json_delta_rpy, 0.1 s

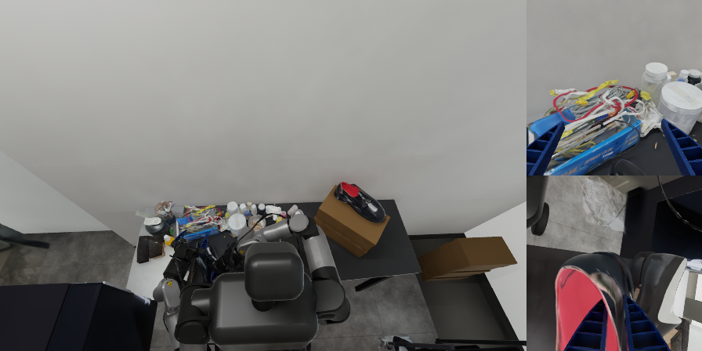R 159 226 97, -39 57 -73, -16 73 66, 15. L 340 311 195, 92 -28 -26, -29 -96 0, 102. Camera -86 12 1352, 55 -3 -84, -4 -100 1

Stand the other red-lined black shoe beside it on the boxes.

{"right": {"position": {"x": 1.0, "y": -0.9, "z": 6.4}, "rotation": {"roll": 0.0, "pitch": -0.2, "yaw": -0.2}, "grip": 0.00}}
